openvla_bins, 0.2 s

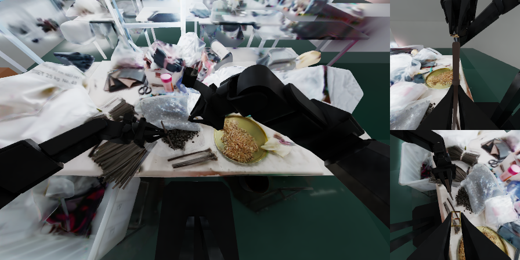R -5 -39 322, -67 21 71, 24 -84 48, 18. L -113 12 410, 100 1 0, -1 87 -49, 8. Base. Camera 639, 1 -49 -87

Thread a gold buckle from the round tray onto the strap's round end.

110 127 119 128 122 113 30 128 128 128 128 128 128 0 128 128 128
